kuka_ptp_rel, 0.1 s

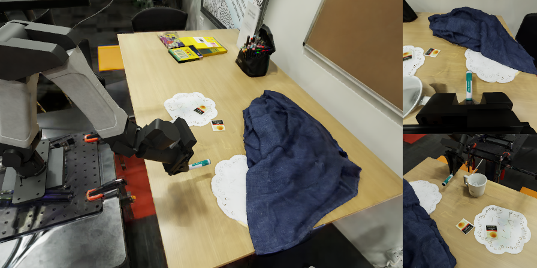R joints -18 113 43 29 -16 -14, 410 -97 61, 78 3 -62, 4 -100 0, 13. Camera 264 -476 650, 31 62 -72, 93 -37 9

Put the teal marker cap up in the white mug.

PTP_REL {A1 1.27, A2 -2.23, A3 2.55, A4 -6.75, A5 1.30, A6 0.44}
GRIP(0.0)
